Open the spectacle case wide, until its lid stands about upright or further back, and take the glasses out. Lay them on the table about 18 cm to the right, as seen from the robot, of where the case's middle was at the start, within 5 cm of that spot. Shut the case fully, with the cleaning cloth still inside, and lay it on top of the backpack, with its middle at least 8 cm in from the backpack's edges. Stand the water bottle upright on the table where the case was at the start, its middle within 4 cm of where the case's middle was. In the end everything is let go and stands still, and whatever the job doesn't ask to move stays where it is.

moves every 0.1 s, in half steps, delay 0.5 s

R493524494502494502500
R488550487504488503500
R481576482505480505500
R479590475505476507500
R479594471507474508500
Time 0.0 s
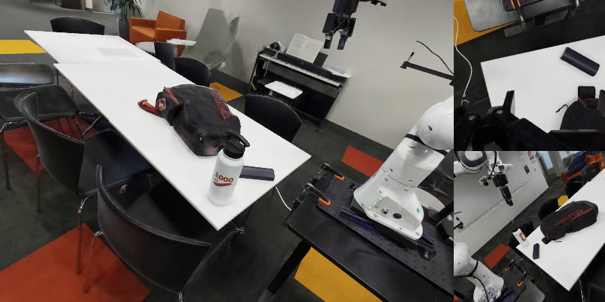C534 R602520469515598485418503442083e669453388

R482592470509472508500
R484590468508472510500
R486590469510470510500
R488588469510470510500
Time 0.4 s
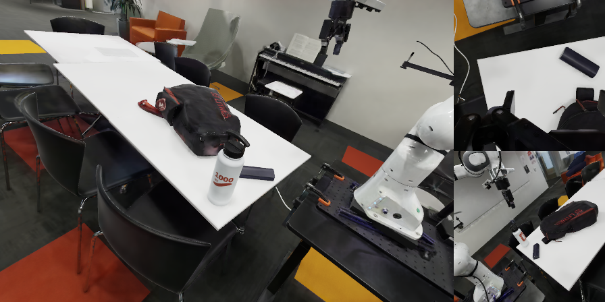C534 R600526468515598485421503438083e669453388

R488588471510470510500
R488588471511470508500
R487588473511470508500
R485588472511470508500
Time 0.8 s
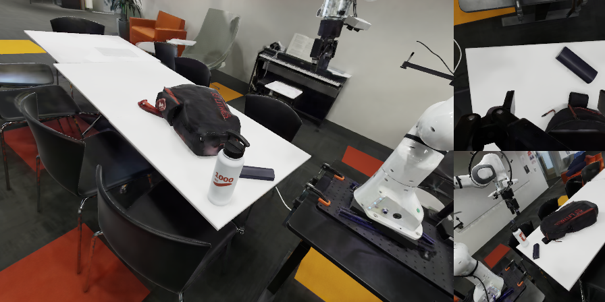C534 R596541465514598488429501429083e670453388

R485588474511470508500
R483590476511470508500
R480592477509470508500
R480594479509470508500
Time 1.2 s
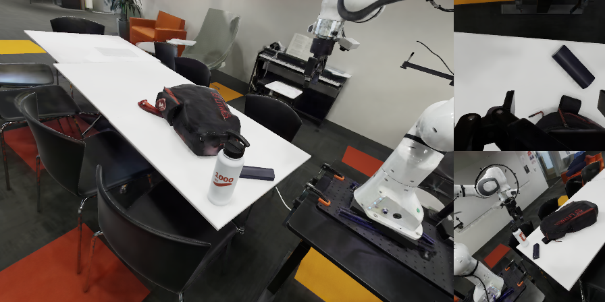C534 R592555460511599492440501420083e670453387

R478594479509470508500
R477594481509470508500
R478594479509470508500
R476594479509470506500
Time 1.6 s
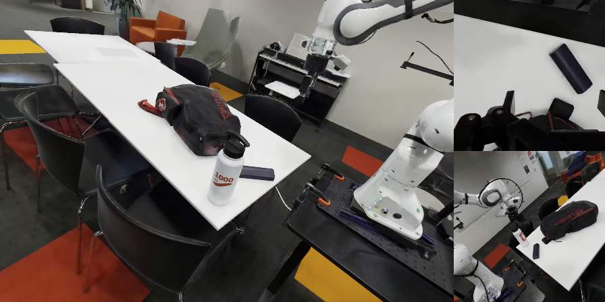C534 R590568456508600497451502413083e669453388

R476596479507470506500
R474596478507470506500
R474596478504470509500
R474596478504470511500
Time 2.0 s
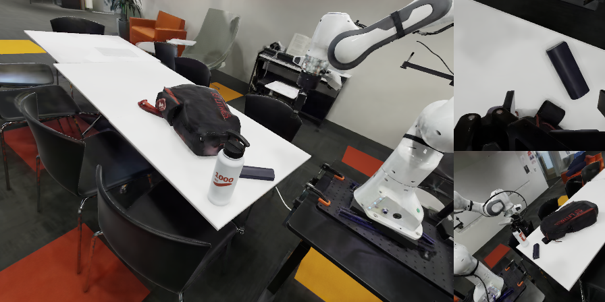C534 R586582453504600501463503407083e665453392

R474596478501470513500
R472598478502470511500
R470598477502470511500
R470598475502472511500
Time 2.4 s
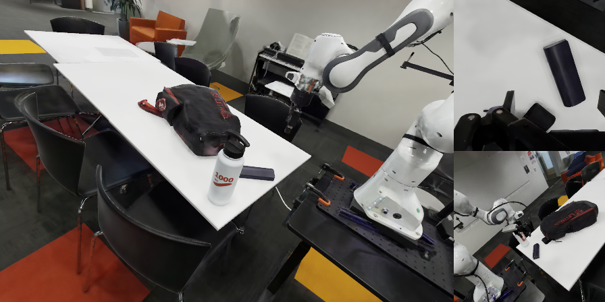C534 R583596449501600505475505403083e656454397

R470596477505474507500
R473588480507476506500
R474576486510478502500
R475564493510482502500
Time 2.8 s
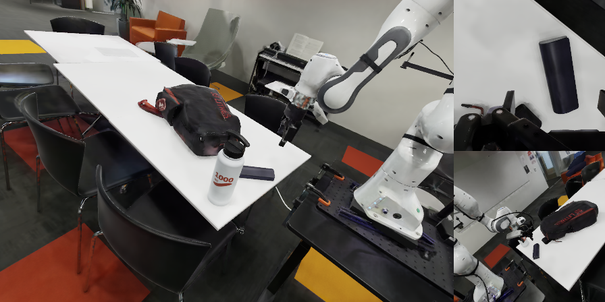C534 R580610446495600506489505401083e645457405

R476550499510486502500
R477540501507490504500
R481532504505492503500
R483526505505494503500
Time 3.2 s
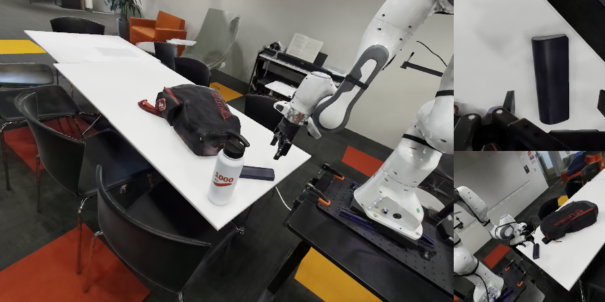C534 R577623441491599506502506400083e631463411

R484522507505494503500
R485520505504494503500
R485520503504494503500
R487518503503494505500
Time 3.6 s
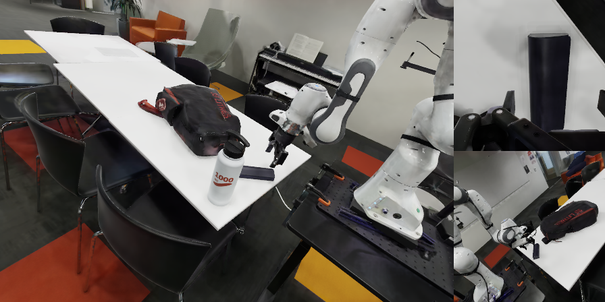C534 R575631439491599509508510401083e621469411

R487512505503494505500
R491508506504496503500
R491502506
R491500506
